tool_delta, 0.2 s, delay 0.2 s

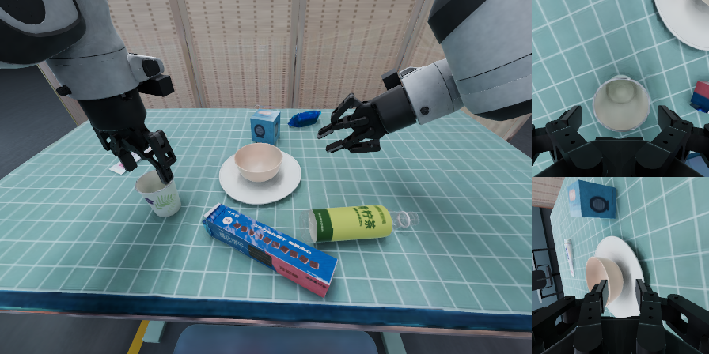R 136 257 402, -75 62 23, 59 79 -18, 32. L -227 258 300, -1 100 -1, 92 0 -40, 85. Camera 362, -1 67 74, 100 2 0

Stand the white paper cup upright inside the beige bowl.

R500500500 L502501500500500501501
